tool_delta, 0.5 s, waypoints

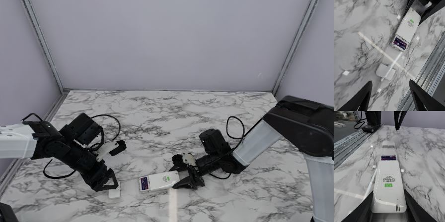R 31 626 375, -88 45 -16, -19 -1 98, 54. L -173 564 338, 46 89 7, 62 -26 -74, 71. Camera 638, 1 65 76, 100 -1 0

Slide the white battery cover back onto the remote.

R497500499499499500459 L477488515491527556501
